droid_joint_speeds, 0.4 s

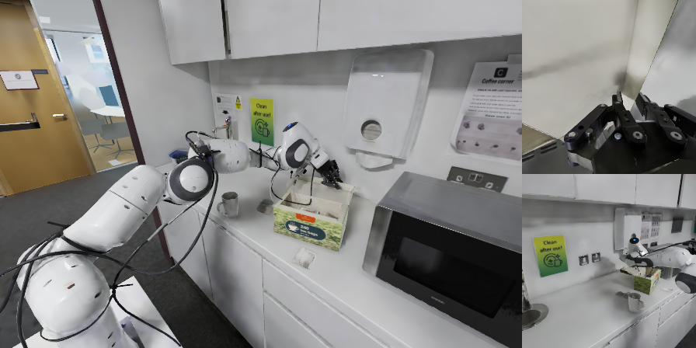R joints 9 60 -36 -50 9 137 78, 895 -194 132, 46 -44 -77, 89 21 41, 29. Camera 54 -540 587, 65 63 -42, 68 -73 -3

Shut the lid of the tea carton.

[0.00, -0.01, 0.00, -0.01, 0.00, 0.00, 0.00, 1.00]
